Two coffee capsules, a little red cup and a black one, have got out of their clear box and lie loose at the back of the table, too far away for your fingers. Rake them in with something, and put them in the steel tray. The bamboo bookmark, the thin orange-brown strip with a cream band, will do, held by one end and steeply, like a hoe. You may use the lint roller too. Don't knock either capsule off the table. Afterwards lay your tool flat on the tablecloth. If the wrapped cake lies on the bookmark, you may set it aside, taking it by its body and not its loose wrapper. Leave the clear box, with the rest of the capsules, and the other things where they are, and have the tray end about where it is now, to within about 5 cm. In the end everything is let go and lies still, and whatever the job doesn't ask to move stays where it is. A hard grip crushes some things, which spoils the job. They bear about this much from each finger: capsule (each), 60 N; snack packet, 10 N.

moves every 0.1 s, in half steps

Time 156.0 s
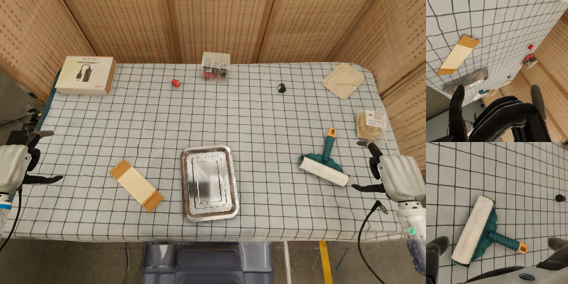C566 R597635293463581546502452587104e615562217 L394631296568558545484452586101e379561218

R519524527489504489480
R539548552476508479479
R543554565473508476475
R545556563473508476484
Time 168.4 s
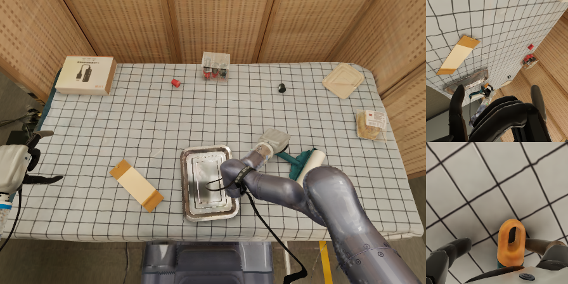C566 R549678320500600500554500584057e548592263 L394631296568558545484452586101e379561218

R483500480500498497500
R486500483
R490500490e489490506
R493500493499498499500e490488507
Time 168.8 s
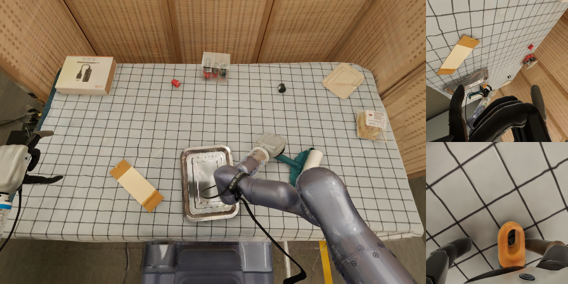C566 R546678316501600500553499585057e546592263 L394631296568558545484452586101e379561218

R496498493
R493498490500498500500
R494498489500498500500
R496498490
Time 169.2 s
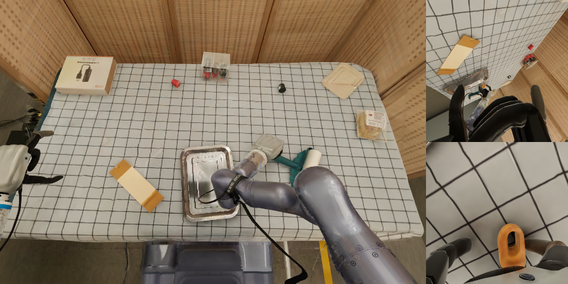C566 R544678314501600499551500586057e545591263 L394631296568558545484452586101e379561218

hold
hold
hold
hold
R511500506501494499495
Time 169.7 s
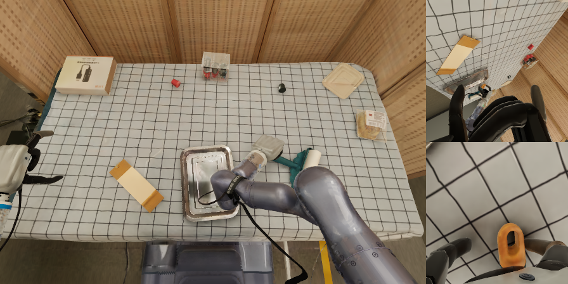C566 R544678314501600500551500586056e546591263 L394631296568558545484452586101e379561218

R520502508501490499495
R526502511500488500492
R523502511500488500494
R514500508500494500492
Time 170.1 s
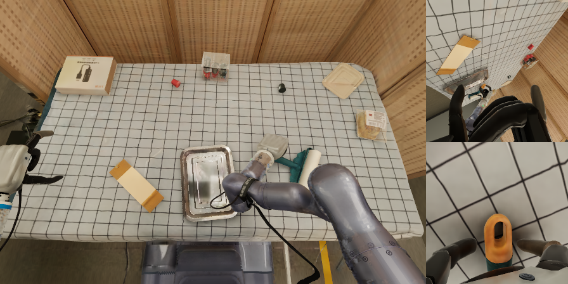C566 R548678316502600500544499590043e552590264 L394631296568558545484452586101e379561218

R503500503500498500492
R500500500500498500492
R500500500500500500492
R501500501500500500492
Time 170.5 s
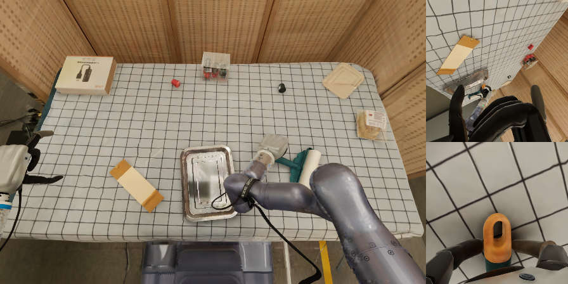C566 R548678316501600500543499590030e552590264 L394631296568558545484452586101e379561218

R501500501500500500492
R500500500500500500492
R500500500500500500495
R501500501500500500495
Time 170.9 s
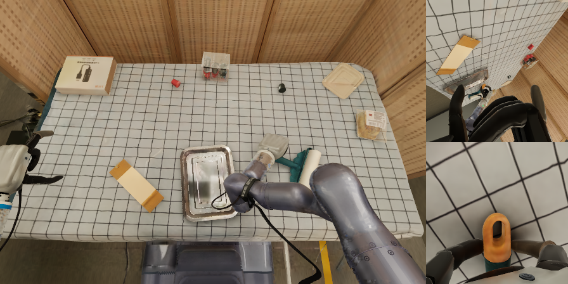C566 R549678316502600500543499590028e552590264 L394631296568558545484452586101e379561218

R501500501500500500506
hold
hold
hold
R504468499493498485500
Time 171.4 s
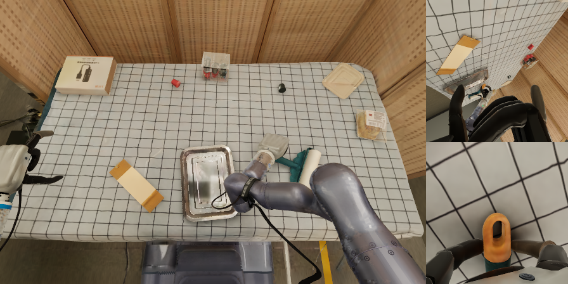C566 R549678316501600500543499590028e552590264 L394631296568558545484452586101e379561218

R508436497487498470500
R511414500488500463500
R518412493485500461500
R527410490485500458500
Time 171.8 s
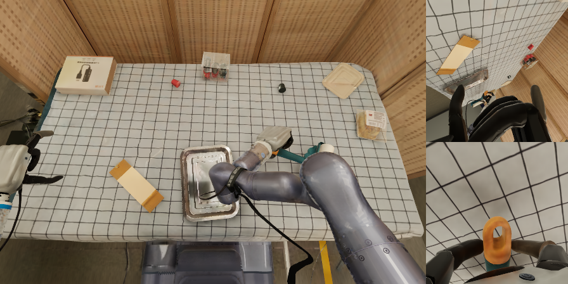C566 R552662314531594487541499591028e545583268 L394631296568558545484452586101e379561218

R535410490487502456500
R533408498490498465500
R530404510493492470500
R520408534497482480500
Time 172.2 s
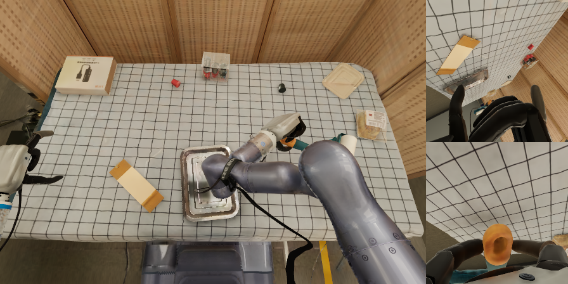C566 R558643315553583482536497593028e543574271 L394631296568558545484452586101e379561218

R509416554498476490500
R505434575500466494500
R502452589501460499500
R505476598501454499500
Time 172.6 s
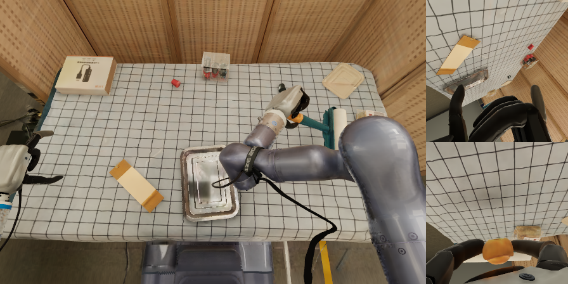C566 R559632330558581496511497599028e552563274 L394631296568558545484452586101e379561218

R511488606501450499500
R510496596500452497500
R509496585500458497500
R505498558501472499500
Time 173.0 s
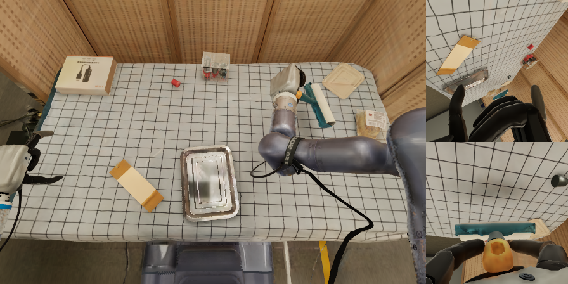C566 R561631349557581514480497598028e564557273 L394631296568558545484452586101e379561218

R506494537501484499500
R502496518500492500500
R503496508
R501496501
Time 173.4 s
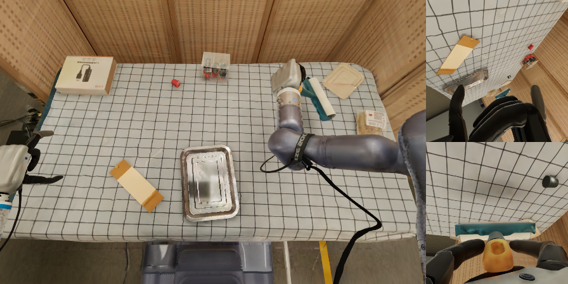C566 R561631352557581517475497597028e566556273 L394631296568558545484452586101e379561218

hold
R501496501
R503496503
R501496501
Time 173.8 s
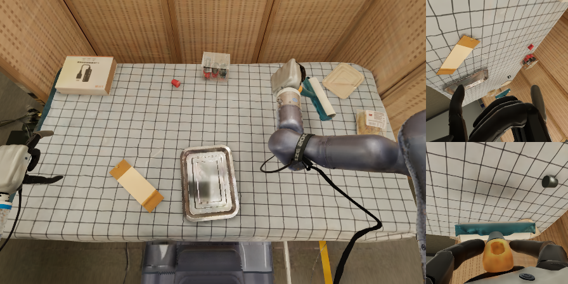C566 R561631352557581517474497597027e567556272 L394631296568558545484452586101e379561218

hold
hold
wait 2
R499512547496482510490
R500522592493464521490
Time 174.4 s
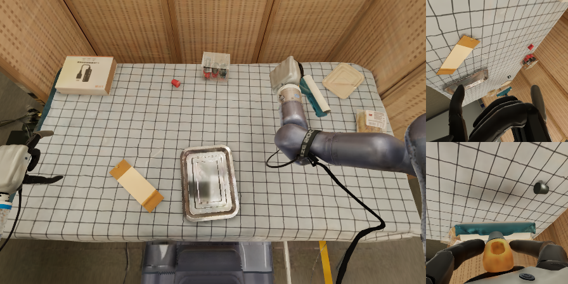C566 R560633358549584521466496594027e569557272 L394631296568558545484452586101e379561218

R514528600492462520490
R517536586493466516490
R512552551494478509490
R519564521496490499490
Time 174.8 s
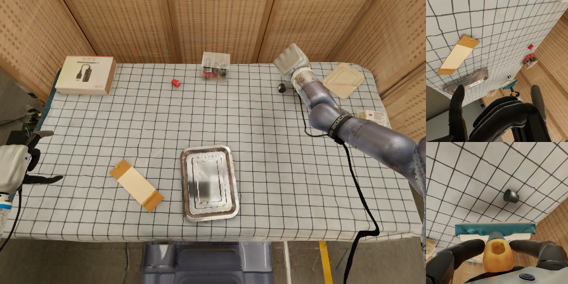C566 R563640374535590527450494586027e576567268 L394631296568558545484452586101e379561218

R503566506
R499560499
R480538486
R464518476499496499490
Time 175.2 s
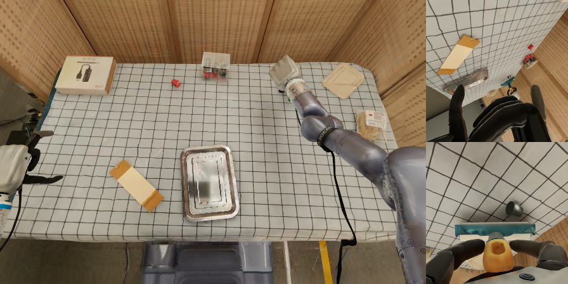C566 R561649373537589527447496585027e574577266 L394631296568558545484452586101e379561218

R450506468497490506490
R451500464499486501490
R450500454500478500490
R446502444500472503490
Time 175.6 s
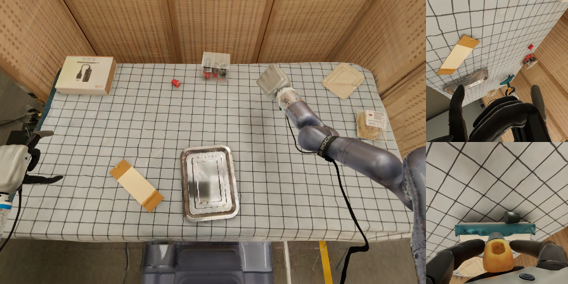C566 R550650364531590531437496577027e579574265 L394631296568558545484452586101e379561218

R451502438500468500490
R451498438500466500490
R455496434501466499490
R458498431501466499490
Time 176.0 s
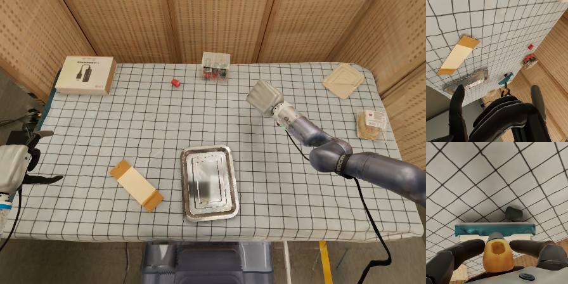C566 R540650351523590537420495560027e588571261 L394631296568558545484452586101e379561218

R464500428501466499490
R468500427503466497490
R474502424500468497490
R476498424500468500490
